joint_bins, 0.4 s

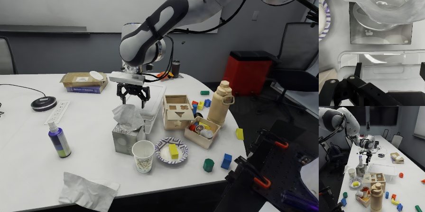R joints 2 51 10 -84 -1 132 67, 686 148 171, -7 12 -99, 86 52 0, 88. Camera 172 513 609, 57 -59 -57, -71 -71 3

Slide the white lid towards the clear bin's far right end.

133 141 126 140 126 130 130 255
